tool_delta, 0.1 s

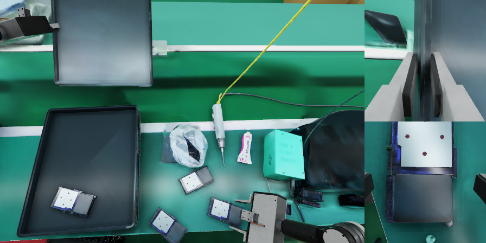R 209 700 -21, -44 88 15, 30 -1 95, 77. L -414 454 549, 29 52 80, 93 -34 -12, 9. Camera 741, 3 91 42, 100 -4 0

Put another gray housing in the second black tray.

R493499512500500500501 L500500500500500500491
